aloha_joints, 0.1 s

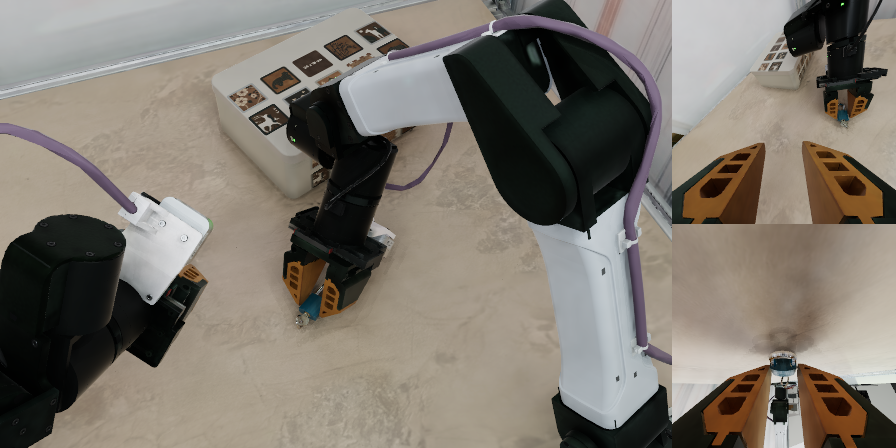R joints 20 116 75 -60 -32 71, 271 -116 21, -33 45 -83, -82 -58 1, 22. L joints -54 75 44 -2 -16 14, 272 20 163, 70 -47 -53, -69 -64 -33, 34. Camera -120 -12 697, 57 -19 -80, -33 -94 -1
[-0.935, 1.312, 0.764, -0.030, -0.283, 0.237, 0.36, 0.351, 2.025, 1.300, -1.043, -0.565, 1.242, 0.24]

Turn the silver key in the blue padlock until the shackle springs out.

[-0.929, 1.299, 0.759, -0.043, -0.299, 0.225, 0.37, 0.341, 2.026, 1.302, -1.043, -0.508, 1.244, 0.13]
